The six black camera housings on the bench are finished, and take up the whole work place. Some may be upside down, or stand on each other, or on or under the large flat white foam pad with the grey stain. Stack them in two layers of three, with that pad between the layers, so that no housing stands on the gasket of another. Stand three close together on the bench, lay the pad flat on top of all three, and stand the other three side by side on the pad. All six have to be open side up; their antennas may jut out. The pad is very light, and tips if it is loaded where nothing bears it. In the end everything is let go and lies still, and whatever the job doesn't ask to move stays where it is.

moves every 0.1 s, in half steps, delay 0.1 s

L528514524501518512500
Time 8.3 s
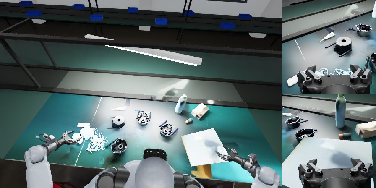C548 R665750340463559571590504544090e638720217 L384746361543557570583505445090e396719233

L555530546499536522500
L587544570498552532494
L600554582499562538494e439432606
L608554587499566540492e442422628
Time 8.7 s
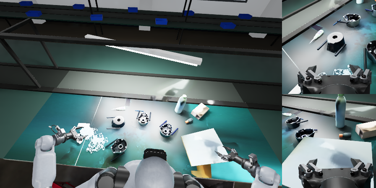C548 R665750340463559571590504544090e638720217 L400754374550567554556522420086e389712248

L602562583497566542495
L602560583499566540493
L602558585499564540495
L600560584497564542493
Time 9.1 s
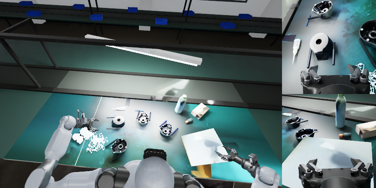C548 R665750340463559571590504544090e638720217 L422766393547583530504531405078e383697280

L600558584497564542495
L598558586499564540493
L598558588499564540495
L594558586499562540493
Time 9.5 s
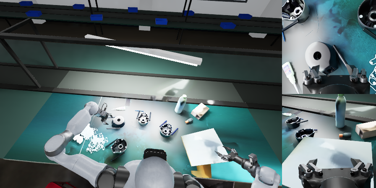C548 R665750340463559571590504544090e638720217 L443777411528595510451523416070e394686317

L596556588499562540495
L575546571498550532495
L556534552500536524500
L516520527501516514500
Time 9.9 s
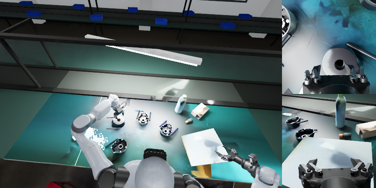C548 R665750340463559571590504544090e638720217 L460786425507600503419508441065e413683342

L505508508
L494502502
hold
hold
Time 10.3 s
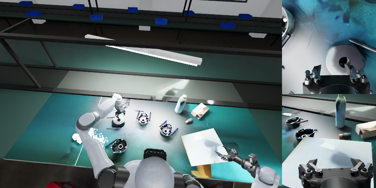C548 R665750340463559571590504544090e638720217 L460787426505600503418506443064e417684346

hold
L500520502498498500500
L500540504500496500500
L500550500
L498546498
L500540500
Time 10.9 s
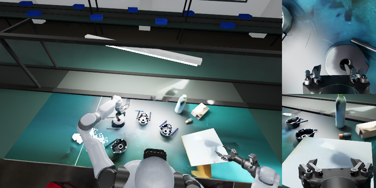C548 R665750340463559571590504544090e638720217 L460796427505600503419506442064e418687347

L500538500
L500522500500500500495
L500506500498500500495
L502498502500500500460
